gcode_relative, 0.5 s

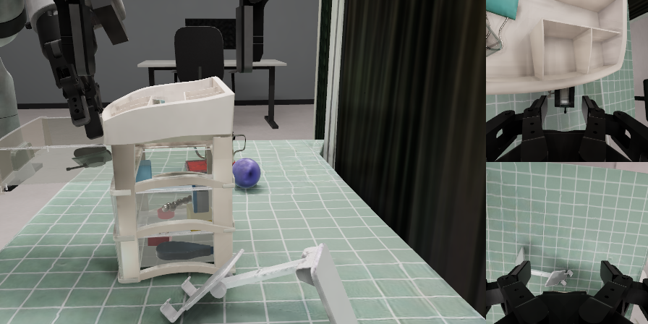R 463 -421 293, 0 0 -100, -99 -10 0, 85. L 315 -105 198, 27 -53 -81, -5 -84 53, 43. Camera 493 -677 308, 6 96 -29, 100 -6 0

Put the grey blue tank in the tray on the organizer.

T1 G91 G1 X0.0 Y0.0 Z0.0 A0.0 B0.0 C0.0 S84.8
T2 G91 G1 X8.0 Y-13.9 Z-21.8
